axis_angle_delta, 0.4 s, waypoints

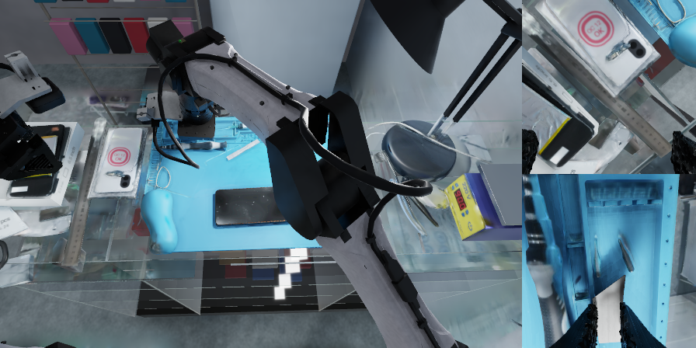R 456 109 29, 23 14 -96, 97 -2 23, 17. L 327 325 156, 19 -19 -96, -70 -71 0, 86. Camera 54 -2 561, 48 -3 -87, -3 -100 2

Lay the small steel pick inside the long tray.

right position: 1.4 0.2 0.5; rotation: 0.11 -0.99 0.01 3.9; gripper: 1.1
left position: 0.0 0.0 0.0; rotation: -0.83 0.55 -0.10 0.1; gripper: 8.6
